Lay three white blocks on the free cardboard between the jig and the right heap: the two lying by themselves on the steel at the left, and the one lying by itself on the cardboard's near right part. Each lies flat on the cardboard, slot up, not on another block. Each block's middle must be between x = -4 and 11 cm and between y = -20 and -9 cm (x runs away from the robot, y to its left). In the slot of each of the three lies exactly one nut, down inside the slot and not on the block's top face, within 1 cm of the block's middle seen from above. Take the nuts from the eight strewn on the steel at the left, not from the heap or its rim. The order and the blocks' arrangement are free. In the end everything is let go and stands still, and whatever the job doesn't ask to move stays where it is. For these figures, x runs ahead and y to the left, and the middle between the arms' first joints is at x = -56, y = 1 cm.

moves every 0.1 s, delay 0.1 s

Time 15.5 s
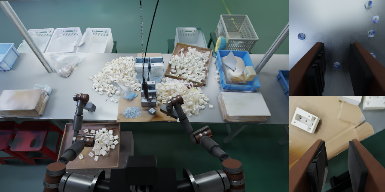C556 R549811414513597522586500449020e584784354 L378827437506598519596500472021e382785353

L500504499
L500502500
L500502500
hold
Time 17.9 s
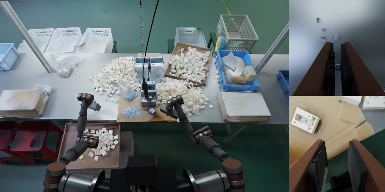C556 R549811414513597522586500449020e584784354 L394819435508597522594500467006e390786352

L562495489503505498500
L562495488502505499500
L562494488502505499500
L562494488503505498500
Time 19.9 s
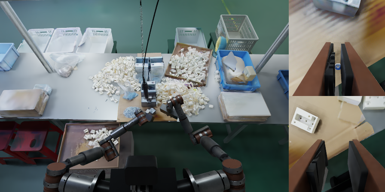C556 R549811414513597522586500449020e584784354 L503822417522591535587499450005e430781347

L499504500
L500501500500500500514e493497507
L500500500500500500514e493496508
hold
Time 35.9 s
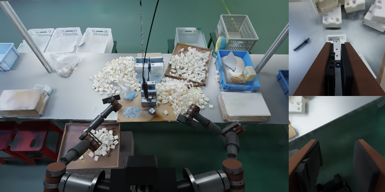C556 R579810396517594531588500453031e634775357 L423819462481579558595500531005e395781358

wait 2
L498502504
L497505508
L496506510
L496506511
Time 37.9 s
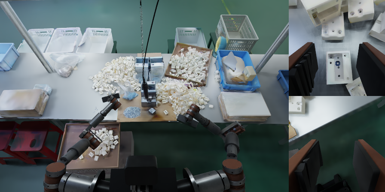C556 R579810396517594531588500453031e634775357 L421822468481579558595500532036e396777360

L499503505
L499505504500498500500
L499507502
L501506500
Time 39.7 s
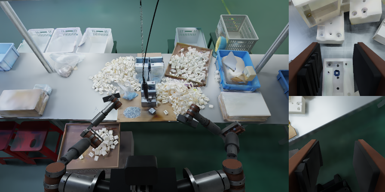C556 R579810396517594531588500453031e634775357 L421825470479579557594499535028e398775361

L504476498500501500500
L510481494500504500500
L514487489500506500500
L520493484500509500500
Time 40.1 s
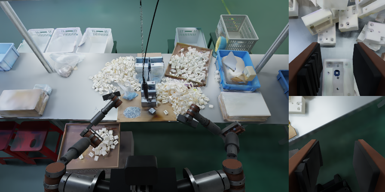C556 R579810396517594531588500453031e634775357 L424815469482579558595499531028e398775361

L524498481500510500500
L531499475500513500500
L537498471500516500500
L539499468500516500500
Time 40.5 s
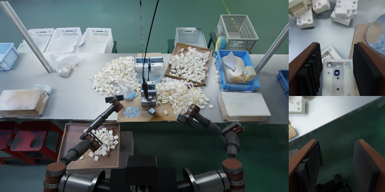C556 R579810396517594531588500453031e634775357 L436813459492579561599499513028e397781357

L541498467500517500500e505517485
L542498467500517499500e507516486
L541498467500517499500
L541497467500517500500
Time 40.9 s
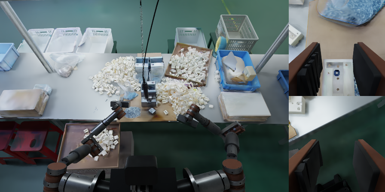C556 R579810396517594531588500453031e634775357 L454812445508579561599499488028e398788352

L541497467500517500500
L542497467500517500500
L541497467500517500500
L544498472500517500500
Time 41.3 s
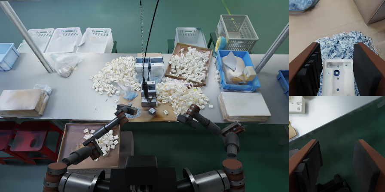C556 R579810396517594531588500453031e634775357 L472811431524579557592500462028e401790349

L547498476500517500500
L549498482500517500500
L551498488500517500500
L552499495500516500500
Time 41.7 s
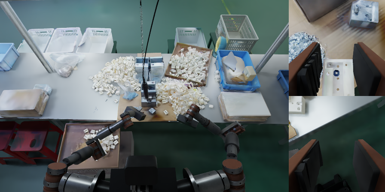C556 R579810396517594531588500453031e634775357 L493811421537579548579500439028e407788350

L552500500500515500500
L547499502500513500500
L542499504500511500500e520471515
L537502503500509500500e518472513
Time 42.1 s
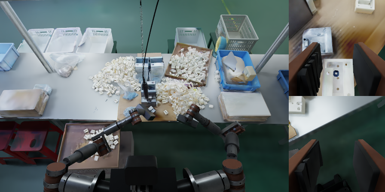C556 R579810396517594531588500453031e634775357 L515811422547579538564499423028e418779355

L532504503501507501500
L527508502500504500500
L522509500500502500500
L514508499
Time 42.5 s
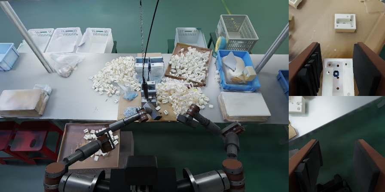C556 R579810396517594531588500453031e634775357 L528814423550579534556500417028e426770357

L508504500e503492504
L503502500e499493505
hold
hold
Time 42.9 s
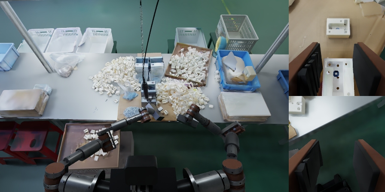C556 R579810396517594531588500453031e634775357 L532816422551579534556500417028e429767358

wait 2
L504503502
L508506504
L511508505
L512510506
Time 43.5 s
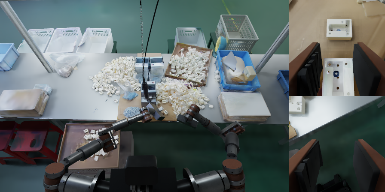C556 R579810396517594531588500453031e634775357 L533818424550580534556500417028e431766357

L508510504
L504509502
L502507501
L501504500
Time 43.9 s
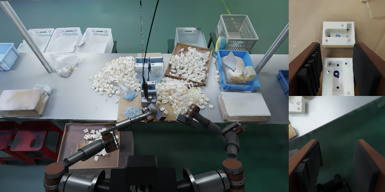C556 R579810396517594531588500453031e634775357 L536822425550580534556500417028e436763356

L500503500
L500503500
L500502500500500500514
L500500499500500500510e497498503
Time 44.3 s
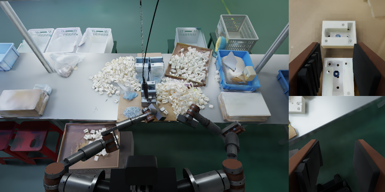C556 R579810396517594531588500453031e634775357 L537823426550579534556500417032e437763356

Le497497503
hold
hold
hold
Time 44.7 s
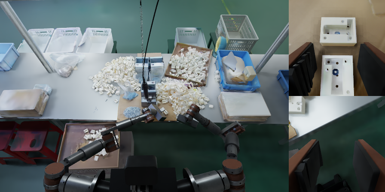C556 R579810396517594531588500453031e634775357 L536824425550580534556500417038e436763356

hold
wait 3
L498494499
L495487497
L486483496500499500500
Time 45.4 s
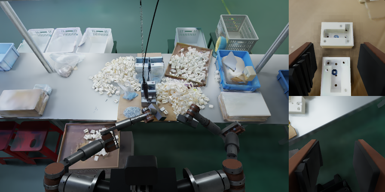C556 R579810396517594531588500453031e634775357 L536821425551579534556500417038e434763357

L479481495500497500500
L470487496500494500500
L462494497499492501500
L452497496499490501500
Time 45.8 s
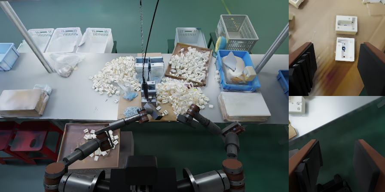C556 R579810396517594531588500453031e634775357 L526814423548580537561499421038e423769359

L445496496499488501500e465530492
L442497497498487502500e469529489
L444497498498487501500
L444498502498488501481
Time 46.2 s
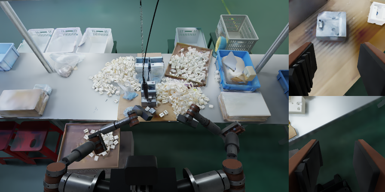C556 R579810396517594531588500453031e634775357 L502812421539582543575499434038e409779357

L443500505497488501481
L443501508496488501494
L444502511495488502500e478508495
L444503515495489502500e481506496
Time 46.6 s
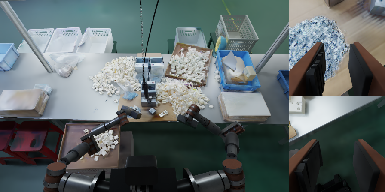C556 R579810396517594531588500453031e634775357 L477812423529585545586498449021e396783356

L446504516494489501500
L445505518494489502500
L445505519494489502500
L445504519494489502500
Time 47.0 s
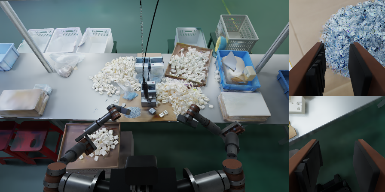C556 R579810396517594531588500453031e634775357 L453814430519589541593496464020e387784355

L445504519494489502500
L445504518494489501500e487495502
L446504518494489501500e489494502
L446505518494489502500
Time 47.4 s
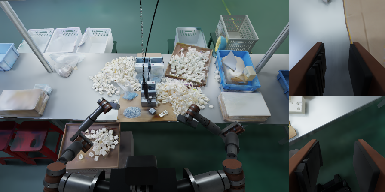C556 R579810396517594531588500453031e634775357 L429816437511593534598496481020e379781357

L445504519494489502500
L446503519494489502500
L447503518494489502500
L455502515495491501500
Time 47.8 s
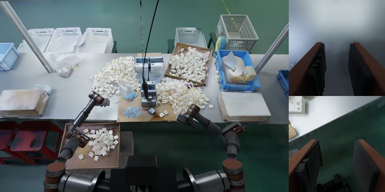C556 R579810396517594531588500453031e634775357 L405819445502597526600498498020e373775360

L463502513496493501500e498488507
L472508509497494501500e501493504
L481514506498496500500
L490515503
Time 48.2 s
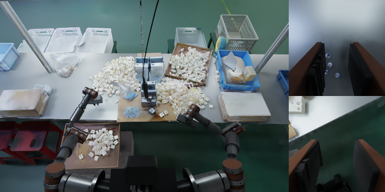C556 R579810396517594531588500453031e634775357 L390822449499598520600500509020e371770362

L497512501
L499506500
hold
hold
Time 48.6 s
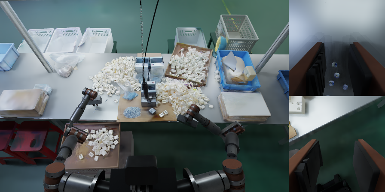C556 R579810396517594531588500453031e634775357 L388825450499598520600500509020e371770362

hold
L499503499
L498505498500502500500
L499506498
L499505499
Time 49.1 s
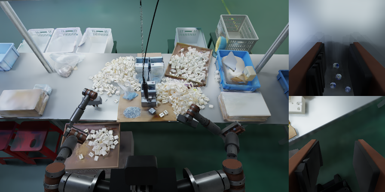C556 R579810396517594531588500453031e634775357 L387827450499598520600500508020e371771362

L499504500
L500503500
L500502500
L500502500
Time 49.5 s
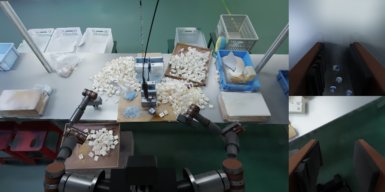C556 R579810396517594531588500453031e634775357 L387828450499598520600500508020e370771361

L500501500
L500499500
L500500500500501500486
L500501500500501500486
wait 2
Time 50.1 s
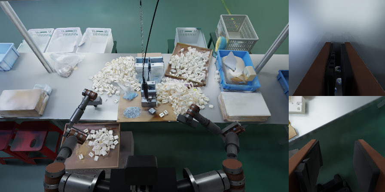C556 R579810396517594531588500453031e634775357 L387828450499598520600500507006e370771361

hold
hold
L500500499500500500508
hold
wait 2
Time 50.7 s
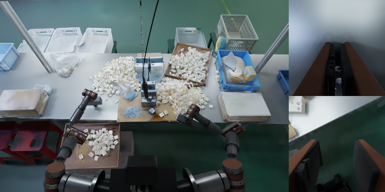C556 R579810396517594531588500453031e634775357 L387828450499598521600500507005e370771361

L500494500
L500489500
L501483501
L503479501501502500500
L510485501504506499500
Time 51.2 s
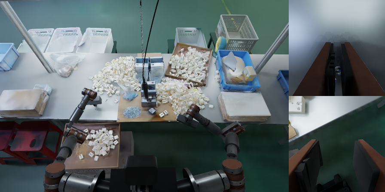C556 R579810396517594531588500453031e634775357 L388824449499598520600500506005e370771361

L516493501506510498500
L525494501509515497500
L531493501511519496500
L534494499512521496500
